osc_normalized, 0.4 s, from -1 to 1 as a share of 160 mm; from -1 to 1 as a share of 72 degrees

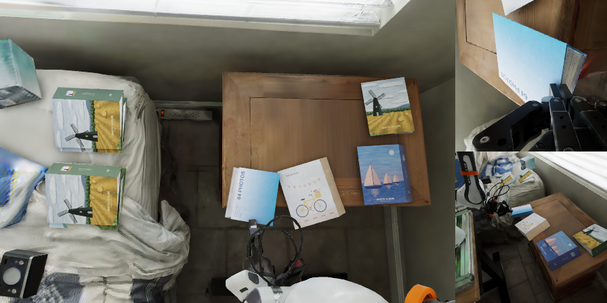R 352 183 5, 77 -6 -64, -64 -6 -76, 6. Camera 427 323 876, 15 -9 -98, -5 -100 8

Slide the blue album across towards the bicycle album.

[-0.039, 0.001, 0.007, 0.002, -0.002, -0.001, -0.04]
